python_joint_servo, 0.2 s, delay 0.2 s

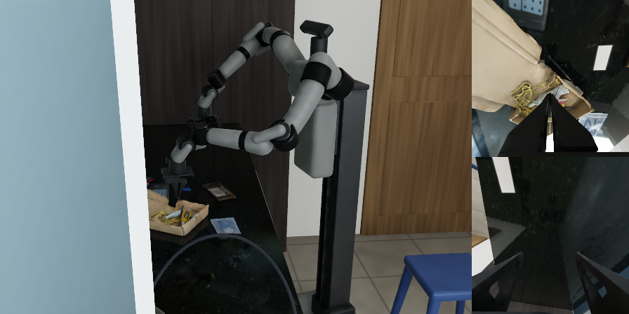R joints -55 96 -74 -119 -4 12 -56, 292 -381 128, -3 0 -100, 100 0 -3, 90. L joints -37 14 -47 -85 -46 43 -85, 522 25 68, 3 -7 -100, -100 6 -3, 4. Camera 935 1691 827, -33 -88 -34, -94 35 0
right.servo_j([-0.962, 1.672, -1.289, -2.075, -0.069, 0.216, -0.977])
right.gripper.move(0.090)
left.servo_j([-0.638, 0.243, -0.816, -1.491, -0.794, 0.751, -1.477])
left.gripper.move(0.004)

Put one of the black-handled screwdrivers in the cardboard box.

right.gripper.move(0.089)
left.servo_j([-0.675, 0.311, -0.794, -1.337, -0.792, 0.279, -1.449])
left.gripper.move(0.000)
